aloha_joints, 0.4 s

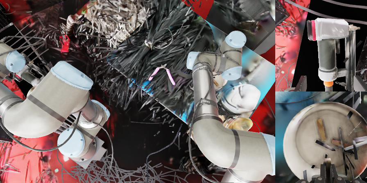R joints -65 -128 -76 -64 90 150, 715 -86 578, 0 0 -100, -82 57 0, 10. L joints -1 -90 -118 -63 91 2, 138 711 640, 0 0 -100, 100 -5 0, 75. Camera 78 -17 1697, 26 17 -95, 54 -84 0
[-0.017, -1.577, -2.059, -1.099, 1.590, 0.029, 0.86, -1.139, -2.241, -1.327, -1.115, 1.571, 2.611, 0.12]

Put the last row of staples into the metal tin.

[-0.017, -1.577, -2.059, -1.099, 1.590, 0.029, 0.86, -1.139, -2.266, -1.353, -1.064, 1.571, 2.612, 0.00]
